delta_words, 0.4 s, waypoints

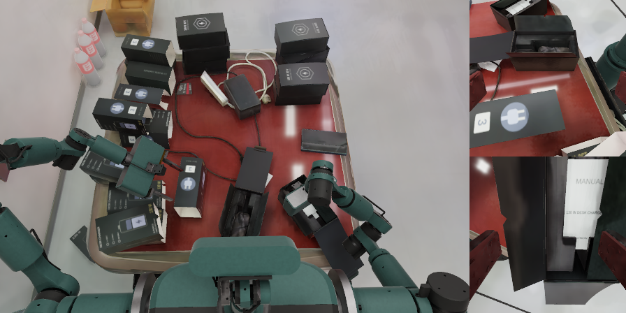R 203 1056 366, -1 100 0, 84 1 54, 65. L -183 935 394, 74 64 -19, -25 0 -97, 86. Camera 1183, -1 89 46, 100 1 0

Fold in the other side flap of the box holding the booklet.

R left 11 down 11 near 8 tipaway 0 open 1 L right 0 open 1
